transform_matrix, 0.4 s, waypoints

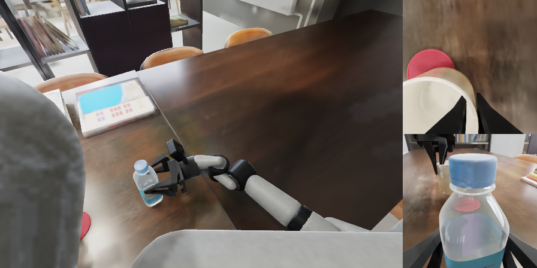R 333 205 95, -34 94 -5, 94 34 1, 56. L 169 394 101, 22 -41 -89, -88 -48 0, 10. Base. Camera 64 60 552, 69 1 -72, 1 -100 0
right matrix: -0.022 0.940 -0.339 0.333 0.043 0.340 0.940 0.205 0.999 0.006 -0.048 0.095; gripper: 0.056
left matrix: 0.427 -0.876 0.222 0.169 -0.775 -0.482 -0.409 0.394 0.465 0.002 -0.885 0.101; gripper: 0.010
base: 0.000 0.000 0.000

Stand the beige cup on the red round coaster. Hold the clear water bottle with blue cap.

right matrix: -0.022 0.940 -0.339 0.333 0.042 0.340 0.939 0.205 0.999 0.007 -0.047 0.095; gripper: 0.015
left matrix: 0.385 -0.900 0.204 0.182 -0.796 -0.436 -0.420 0.391 0.466 -0.001 -0.885 0.100; gripper: 0.000
